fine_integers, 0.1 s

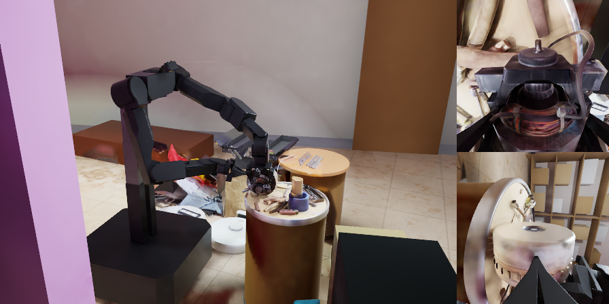R 446 78 94, 92 33 -22, 21 6 98, 0. L 537 22 89, 1 8 -100, -99 -13 -2, 84. Camera 1016 -1652 869, -34 88 -34, 93 36 0
44618,7804,9404,11688,16434,13288,0,53735,2216,8886,-23146,20207,789,8358

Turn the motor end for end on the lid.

45367,5605,9246,11646,16883,13038,0,54093,475,9594,-24909,18685,528,4284
